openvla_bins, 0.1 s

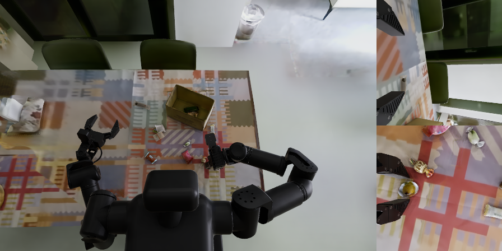R 139 218 1223, 0 34 94, 97 -23 8, 46. L -417 -49 1167, 22 -78 58, 97 24 -5, 108. Camera 1237, 1 -34 -94

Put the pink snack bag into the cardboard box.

122 122 117 129 126 125 112 128 128 128 128 128 128 255
